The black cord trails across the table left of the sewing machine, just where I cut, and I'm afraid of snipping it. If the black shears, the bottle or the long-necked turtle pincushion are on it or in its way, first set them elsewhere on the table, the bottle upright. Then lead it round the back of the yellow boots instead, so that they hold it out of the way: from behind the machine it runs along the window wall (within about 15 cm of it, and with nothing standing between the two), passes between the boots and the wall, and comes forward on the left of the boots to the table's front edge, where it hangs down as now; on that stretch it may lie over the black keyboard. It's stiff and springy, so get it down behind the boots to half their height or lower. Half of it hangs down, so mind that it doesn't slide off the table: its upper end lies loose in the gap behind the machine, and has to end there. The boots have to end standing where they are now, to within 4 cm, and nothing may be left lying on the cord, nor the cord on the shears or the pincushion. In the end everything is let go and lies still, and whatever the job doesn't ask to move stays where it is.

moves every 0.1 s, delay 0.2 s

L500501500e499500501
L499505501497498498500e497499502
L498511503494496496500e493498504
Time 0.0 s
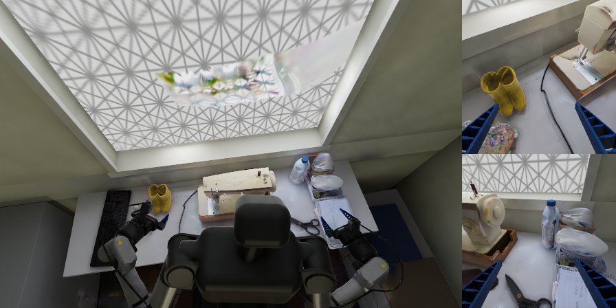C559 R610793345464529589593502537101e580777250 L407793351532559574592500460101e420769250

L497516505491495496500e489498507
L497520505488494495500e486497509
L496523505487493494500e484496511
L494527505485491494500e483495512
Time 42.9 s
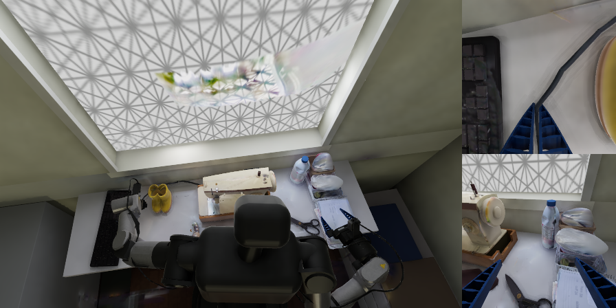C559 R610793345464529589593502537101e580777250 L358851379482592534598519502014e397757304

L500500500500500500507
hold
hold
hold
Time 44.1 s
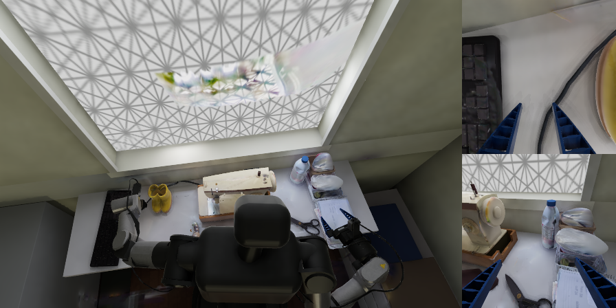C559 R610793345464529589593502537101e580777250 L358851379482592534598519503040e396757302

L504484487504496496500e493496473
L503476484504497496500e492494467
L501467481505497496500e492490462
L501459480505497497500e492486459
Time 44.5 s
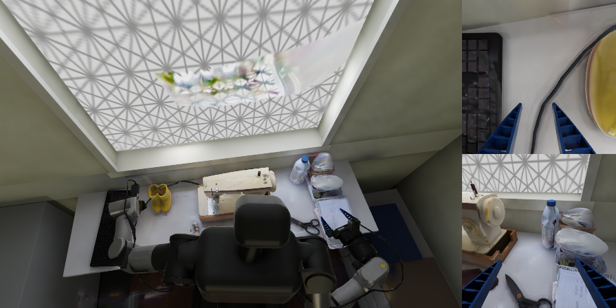C559 R610793345464529589593502537101e580777250 L360844374485592538599513508040e394755293

L500454478504498500500e493482459
L502449478504499502500e495479459
L504448478503501503500e497476462
L507451479502502504500e498475467
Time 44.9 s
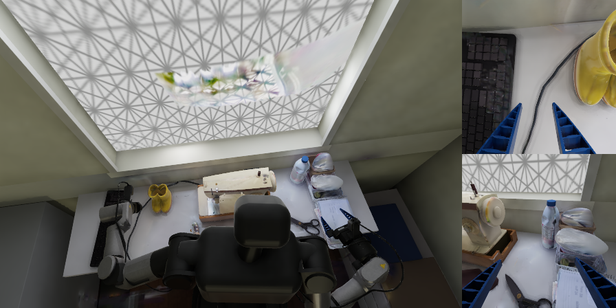C559 R610793345464529589593502537101e580777250 L361825367485589543599510512040e391749278

L509457481501503505500e499476472
L510465484500503505500e500478478
L508475488499503504500e500483485
L506486492499502502500e500490491
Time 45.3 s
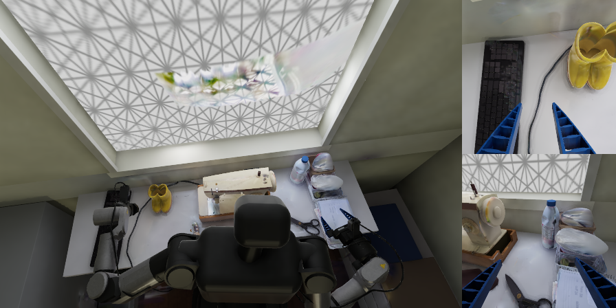C559 R610793345464529589593502537101e580777250 L365807359481587546598516509040e391740266

L503495496e500496496
L501499499
hold
hold
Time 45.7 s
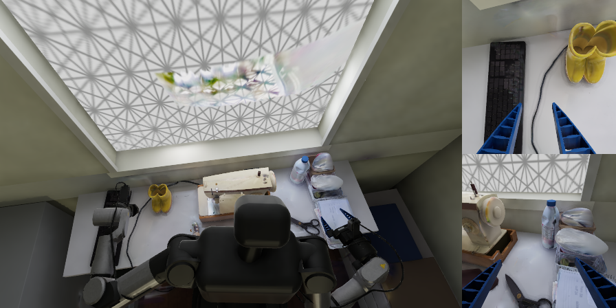C559 R610793345464529589593502537101e580777250 L366803358481587546598518507040e391737263

hold
hold
hold
hold
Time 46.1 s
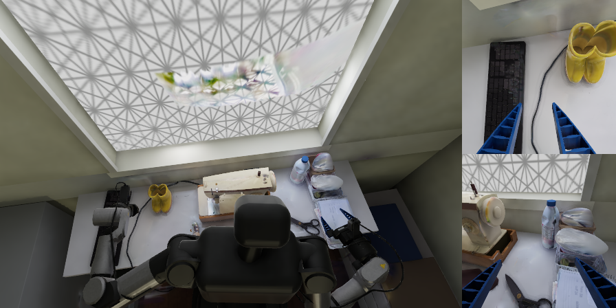C559 R610793345464529589593502537101e580777250 L366803358481587546598518507040e391737263

hold
hold
hold
hold
